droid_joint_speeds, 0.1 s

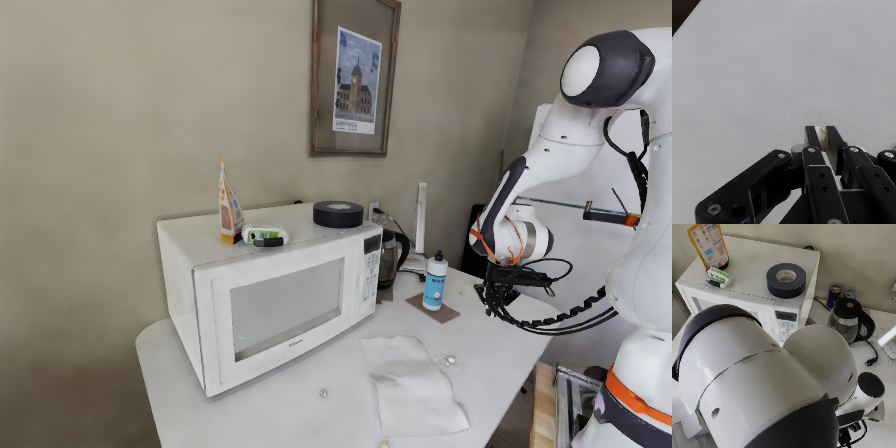R joints -41 14 -12 -149 13 164 -9, 249 -360 59, 1 0 -100, 84 54 1, 13. Camera 193 550 544, 57 -77 -28, -79 -61 4

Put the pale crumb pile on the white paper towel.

[0.01, 0.01, 0.00, 0.00, 0.01, 0.01, 0.00, 0.86]
